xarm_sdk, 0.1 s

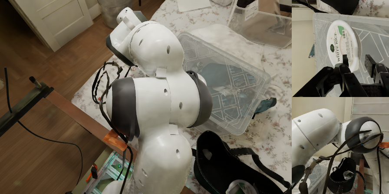R 517 180 311, 0 -84 -54, 1 54 -84, 34. Camera 84 53 965, 35 24 -91, 57 -82 0
arm.set_servo_cartesian([516.9, 179.8, 311.4, -122.4, 0.3, 179.6])
arm.set_gripper_position(331)

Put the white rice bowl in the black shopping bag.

arm.set_servo_cartesian([521.2, 181.4, 305.3, -122.2, -0.5, 179.5])
arm.set_gripper_position(326)
